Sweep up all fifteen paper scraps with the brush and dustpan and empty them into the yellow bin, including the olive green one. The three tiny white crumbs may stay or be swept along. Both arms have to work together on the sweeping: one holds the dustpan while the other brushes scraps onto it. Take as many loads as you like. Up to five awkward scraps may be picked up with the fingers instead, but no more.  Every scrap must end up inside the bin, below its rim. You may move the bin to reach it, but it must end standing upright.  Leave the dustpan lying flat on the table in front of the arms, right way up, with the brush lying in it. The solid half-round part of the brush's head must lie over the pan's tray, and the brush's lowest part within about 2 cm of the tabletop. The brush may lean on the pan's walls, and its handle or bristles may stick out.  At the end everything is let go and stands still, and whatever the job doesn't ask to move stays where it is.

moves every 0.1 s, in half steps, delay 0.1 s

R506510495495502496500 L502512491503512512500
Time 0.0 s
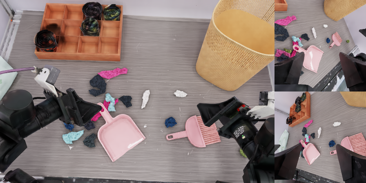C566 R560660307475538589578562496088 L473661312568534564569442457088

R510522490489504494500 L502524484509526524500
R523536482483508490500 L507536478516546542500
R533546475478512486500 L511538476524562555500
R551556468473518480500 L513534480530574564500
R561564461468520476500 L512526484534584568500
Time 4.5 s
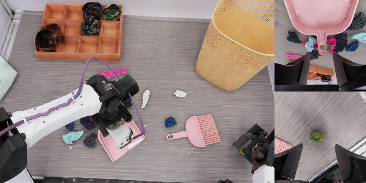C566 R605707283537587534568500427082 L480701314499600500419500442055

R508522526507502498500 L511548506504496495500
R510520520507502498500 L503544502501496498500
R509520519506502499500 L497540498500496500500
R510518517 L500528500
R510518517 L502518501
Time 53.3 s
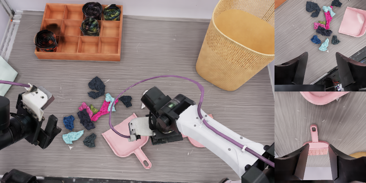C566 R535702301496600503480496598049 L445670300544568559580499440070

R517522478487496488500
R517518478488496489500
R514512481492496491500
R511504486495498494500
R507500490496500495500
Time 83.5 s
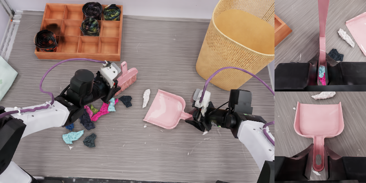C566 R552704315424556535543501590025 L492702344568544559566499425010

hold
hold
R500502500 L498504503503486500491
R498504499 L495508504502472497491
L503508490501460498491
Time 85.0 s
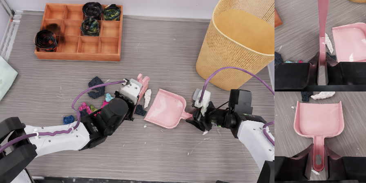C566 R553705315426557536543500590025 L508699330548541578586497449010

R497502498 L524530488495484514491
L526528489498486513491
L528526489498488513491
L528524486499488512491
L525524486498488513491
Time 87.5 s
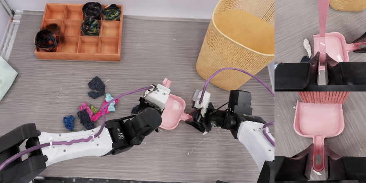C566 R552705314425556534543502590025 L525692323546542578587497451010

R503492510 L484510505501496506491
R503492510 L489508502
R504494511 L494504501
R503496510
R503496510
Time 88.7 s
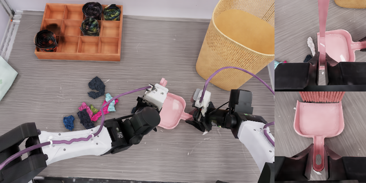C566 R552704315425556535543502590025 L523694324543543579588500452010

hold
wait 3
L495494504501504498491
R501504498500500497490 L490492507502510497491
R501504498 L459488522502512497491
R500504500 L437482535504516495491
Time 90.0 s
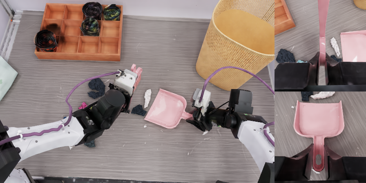C566 R553705315426557536544500590025 L500693336541541582590500456010

R496504499497500498490 L509552494500506497491
R496502499 L514550495497506500491
R496502499 L514546495498506499491
R496504499497500498490 L514538495497506500491
R498504499 L510536493496506502491
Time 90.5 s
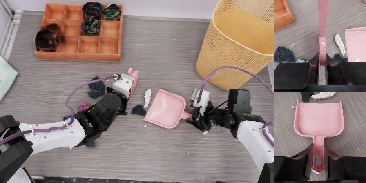C566 R552705315427558535543500590025 L499701336541542581590500455010

R498504499 L510526493496506502491
R501504498 L512520494497506500491
R501504498 L512518494497506500491
R502504497 L512518494497506500491
R502504497 L512518494497506500491
R501504496 L512518494497506500491
R500504497 L510518493497506500491
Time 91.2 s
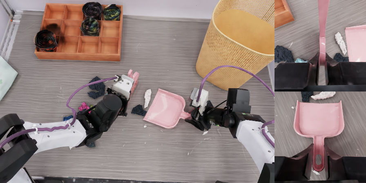C566 R552704316427558535543500590025 L499703336541543581589500455010

R501504498 L509510494
R500504497 L505510494
R501504496 L502510494
R501504496 L499508494
R501504496 L498508496
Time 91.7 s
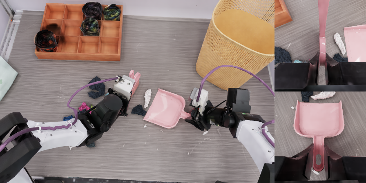C566 R552704316427559535543500590025 L500703336542542581589499454010

R501504496 L496508495
R501504496 L495508496
R501504496 L497508498
R501504496 L495508496
R501504496 L498508496
R501504496 L498508496
R500504497 L497508498
R500504497 L497508498
R500504497 L497508498
R500504497 L498508496
R500502497 L498508496
L498508496
L497508498
R500504497 L498512486492496507491
R500504497497500498490 L502518474489490512491
R498504496 L525512466490490510491
R496502495 L548506459492494507491
R496500495 L558502458495496504491
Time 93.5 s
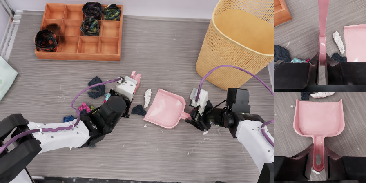C566 R552705315428560535543500590025 L502703334539544581590501456010

R496498495 L560500462
R495496494 L558498466
R496496495 L558496468
R494496495 L558494468
R495496496 L560494470495500496492
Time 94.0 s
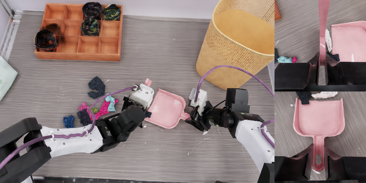C566 R552706315429561534544500590025 L512703328537545581590504456010

R495496496 L563492469
R495496496 L567490467496502495492
R496496495 L567484470499504492492
R495496496 L566480472500506490492
R495496496 L558482476498508486492
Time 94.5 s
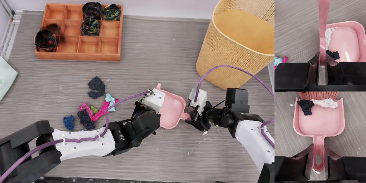C566 R552706315429562534544500590025 L519703324535546581590507457010

R495498496 L554482478496508485492
R494498498 L546478482496512482492
R494498498 L541476485497516480492
R494498498 L510474497496518482492
R494498498 L477472511495518484492
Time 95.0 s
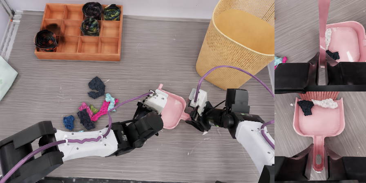C566 R552706315429562535544500590025 L520703324535546582590509457010

R495496496 L457462518494514485492
R495494496499498504490 L445452524494508491491
R497490500 L459442525502500491491
R502486507504498501490 L473432527507496490491
R503486510 L491434523510494487491
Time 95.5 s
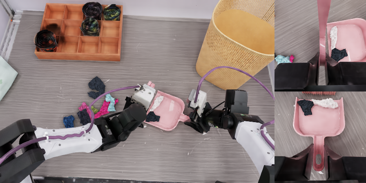C566 R551706313428561533544504590025 L512703325541551576587503451010

R504486511507498498490 L502436521511496486491
R505486514508500499490 L506436522512496484492
R506486515508500499490 L506436522514496485491
R506488515508500499490 L507436520515494484491
R506488515510500497490 L507436520515494484491
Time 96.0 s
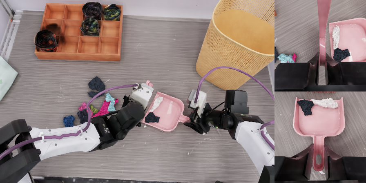C566 R551706313427561532543505590025 L510703325540553575587503451010

R506488515510500497490 L507440520514494485491
R505488516508500499490 L506452519512494487491
R506490515507500498490 L505470516509494492491
R505494514 L505484514506496495491
R503494512506498499490 L506492509
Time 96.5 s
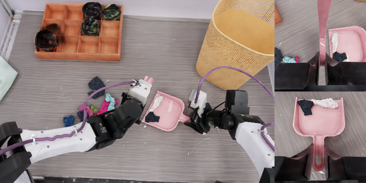C566 R551705313427560533543504590025 L511696327542547578588501452010

R503494512 L506494505
R503496510 L505498504
R501498506 L504500501
L504500501
R498504499 L504500501
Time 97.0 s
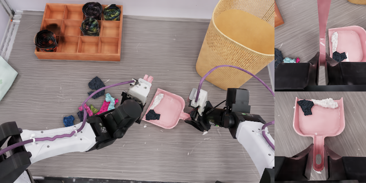C566 R551704314427560534543500590025 L511695328542545579588501453010

R498504499 L504500501
L504502501
L503504500
L501508498
L500508497
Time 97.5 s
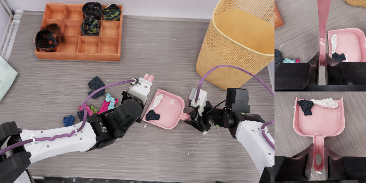C566 R551704314427560533543501590025 L511694328542544579588500453010

L500508497
L500506497
L500504497
L500504497
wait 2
R494486505512496511490 L470502490496488509491
R486474512524490525490 L441502482493476520491
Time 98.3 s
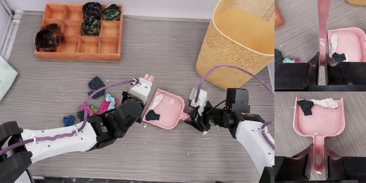C566 R551704314427559533542501591025 L511695328541545579588501453010

R490474503524492538490 L396484453494462528491
R497486488521494545490 L362456428499452532491
R489492467504498535490 L339442401506452529491
R479488462492498521490 L316456389507450530491
R436484455492488504490 L296492386505452536491
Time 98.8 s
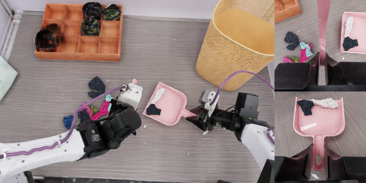C566 R552701316418541539543500590025 L497687318521549584595511470010

R401486446495478494490 L283514389505454544491
R373494423495470494490 L283516399508460543491
R374506414493470492490 L284508409512464541491
R390508413495474494490 L291506420513470537491
R400502416499476494490 L296506429513474532491
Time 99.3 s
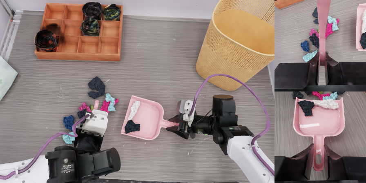C566 R530696303410540519521500598025 L468686298498550586596524488010

R438524436500486490490 L318526443513480527491
R469548455498494483490 L339540455512484521491
R501560476491506471490 L395562477511492516491
R515558484487510460490 L444576491510498510491
R514542488488510459490 L469568502507500510491
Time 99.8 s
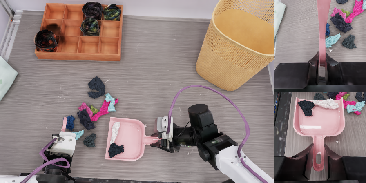C566 R518699291411545505505500600025 L445694287489548587595531495010

R512528497491510458490 L476558505507502510491
R507512508496510462490 L471536506506504515491
R504508508499508464490 L464522505507504518491
R498502506500506473490 L462510507506504519491
R492498507501504481490 L464504505506504519491
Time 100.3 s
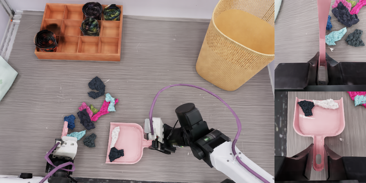C566 R516701290420559503505502600025 L444704287487547587594533496010

R497500508502504487490 L465500507507504518491
R501502508501506488490 L466500505505502516491
R504506511502508491490 L466500505505502516491
R502506514503508492490 L466498505505502516491
R499510514505508494490 L468498503505502516491
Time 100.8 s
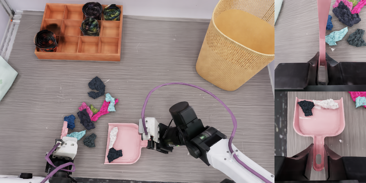C566 R515700290422562502503502600025 L443704287487546588594534496010

R495512516505508494490 L473498503503502512491
R492512517506508495490 L482496501502500511491
R492516517506508495490 L489496502
R495518514506508495490 L497496500
R496520512506508495490
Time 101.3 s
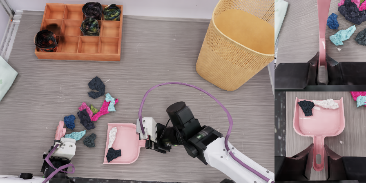C566 R513702291422563502504502600025 L439704288485544589591541496010

R501522506503506492490
R504526501502506491490 L504498501
R507526498499506492490 L506498499
R508522499500506493490 L506498499
R510520500500506493490 L506498499
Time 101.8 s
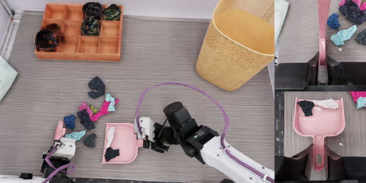C566 R512703291422563502503502600025 L438704288484544589591542496010

R510518500500506493490 L506498499
R510518500500506493490 L506498499
R510518500500506493490 L506500499
R510516500502506494490
R507512500502504494490
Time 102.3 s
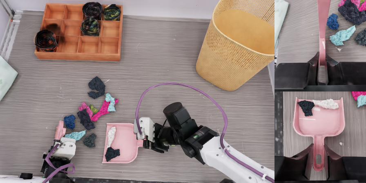C566 R512704291423564502504501600025 L439704288484544589591541496010

R506508499
R506506499
R508506499
R508506499
R507506498
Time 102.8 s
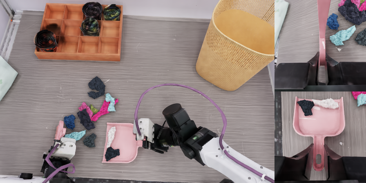C566 R512705291424565504505501600025 L439704288484544589591541496010

R507504498
R504502498
R504502498
R502500497
hold
hold
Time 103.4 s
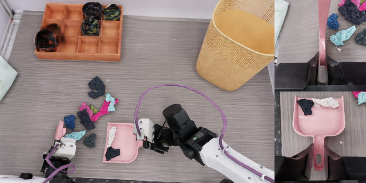C566 R513706291424565504506500600025 L439704288484544589591541496010

hold
hold
hold
hold
L522504497500502487491
L543510492499502474491
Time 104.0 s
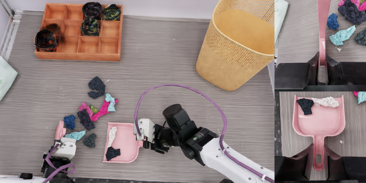C566 R513706291425566505506500600025 L439704288485544589591541496010

L576504492499504462491
L600500489497508453491
L606494494497508450491
L602494496496508452491
L571494498496504465491
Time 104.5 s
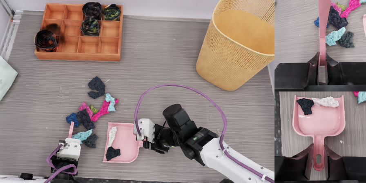C566 R513706291425566505506500600025 L451704287495546588597523493010

L543496499498502476491
L523498499498500489491
L509498502
L506498502
L506498502
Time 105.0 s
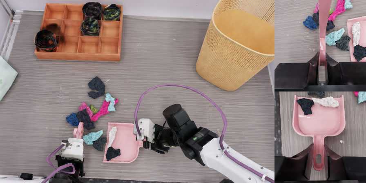C566 R513706291425566504506501600025 L457704286501548588599511492010

L506498502
L506498502
L503498502
hold
hold
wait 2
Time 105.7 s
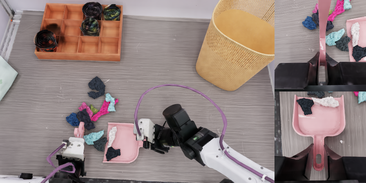C566 R513706291425566504506501600025 L458704286502548588599511492010

R497498500498500496490 L520498500498502489492
R494494501498500489490 L541498498498504479492
R494494501498500489490 L560498500498506476492
R495496504500502493490 L572498501498506479492
R497500510 L569498504500506487492
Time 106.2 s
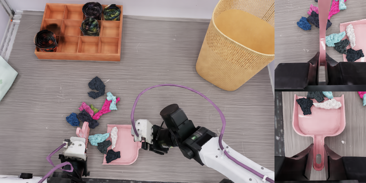C566 R513705290427568502505502600025 L463703286507548587599503490010

R499502512 L567496507499504494492
R499502512 L558496508
R499502512 L551496508
R499502512 L548498503500500500492
R499502512 L547500500
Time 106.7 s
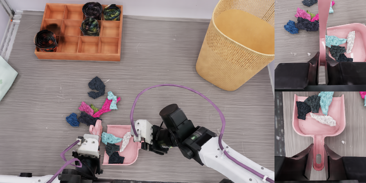C566 R513705290427569502504502600025 L473702288509548587599500489010

R499500512 L550502497
R497498510 L551500495
R496494509 L552496494
R495494506 L550496493500500493491
R494490505 L529500494
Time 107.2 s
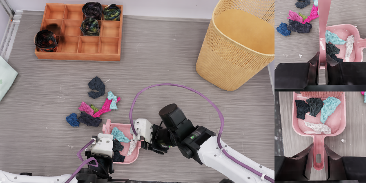C566 R513706290429570504507502600025 L482701288508548587599502489010

R495486504 L514504495
R495486504 L508504496
R495488504 L506502495
R493488502 L506502495
R493488502 L506502495
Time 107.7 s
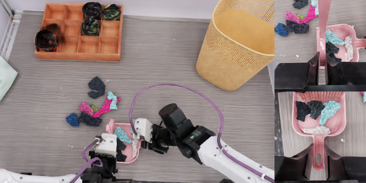C566 R513706291429571504508502600025 L484701288508548587599502490010

R493488502 L506502495
R493488502 L506502495
R493490502 L505500496
R493490502 L505498496
R493490502 L505500496
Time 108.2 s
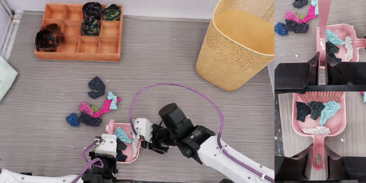C566 R513706291430571504508502600025 L484702288508548587600502490010

R493490502 L504500498
R493490502 L504500498
R493490502 L504500498
R494492501 L504500498
R494492501 L504500498
R493492502 L504500498
R494494501
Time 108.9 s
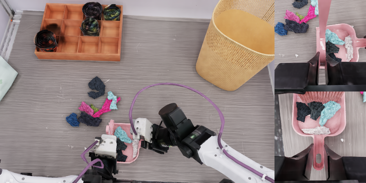C566 R514705291430571504508502600025 L484702288508548588599502490010

R494494501
R496494502
R496496502
R496496502
R494496501
R494496501
R496498502
R496498502
R496498502
R496498502 L474498501500500507492
R496498502 L446496502498500516492
R496498502 L430464500496506519492
L414436498493512522492
R492490504504498511490 L437420528489524514492
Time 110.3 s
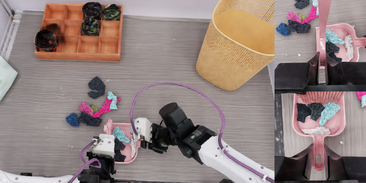C566 R512704291426568503505501600025 L482698287509549587599502489010

R486482505507494525490 L462422559487532510492
R494482501505494536490 L459446612496534509492
R509490492503494542490 L455470641503538510492
R535522469487500530490 L438498651512544514492
R551546455472508517490 L432506649519546514492
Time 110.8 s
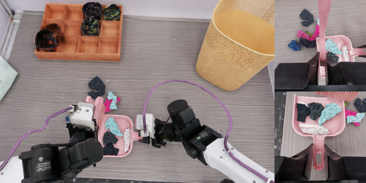C566 R509696294413549506503494600025 L473682304520551583598491482010

R562518476466526499490 L420510642525544516492
R572490496462544484490 L415508638529542511492
R578452523466556482490 L418524614526530509492
R579430541470564483490 L426546590521518505492
R586432552472570484490 L454570545511510506492
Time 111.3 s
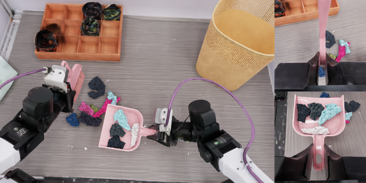C566 R516685298410540517517496598025 L452685333523545586597496476010

R591444548469572485490 L471580516505504504492
R594450547466574485490 L481566499504500505492
R596446549467574488490 L482556494504500505492
R596442551470576490490 L480546490501500506492
R596440551473576493490 L480546487497500508492
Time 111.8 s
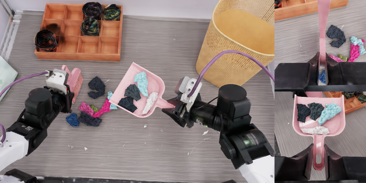C566 R528658311420536548549494587025 L448698336524547585597497475010

R597440550475576494490 L480536487497500508492
R600440549475576497490 L481526489498500506492
R607446554473580500490 L480520490
R613454556472582501490 L480516490
R622470563468586503490 L484520488501492506492
